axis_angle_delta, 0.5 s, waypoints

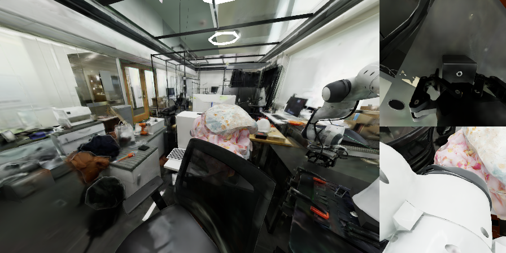R 85 -612 97, 0 0 -100, 92 -40 0, 89. Camera 271 609 684, 69 -64 -35, -68 -74 1

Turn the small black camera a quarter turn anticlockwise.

position: 1.3 2.6 4.5; rotation: 0.22 -0.74 -0.64 0.2; gripper: 9.0
